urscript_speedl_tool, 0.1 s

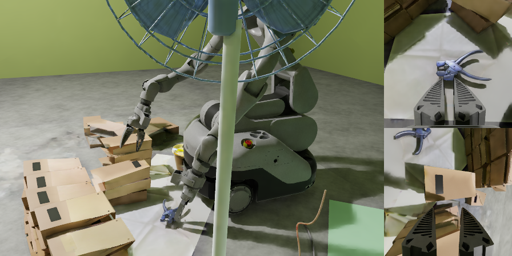R -327 696 1614, -36 91 -19, -82 -40 -40, 82. L -63 889 1287, -36 93 6, 28 5 96, 30. Camera 936, 0 34 94, 100 0 0

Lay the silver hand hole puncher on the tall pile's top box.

speedl(in_tool([0.000, 0.000, 0.000, 0.00, 0.00, 0.00]), a=5) # right
rq_move(81) # right
speedl(in_tool([0.019, -0.004, -0.049, 0.00, 0.00, 0.00]), a=5) # left
rq_move(221) # left
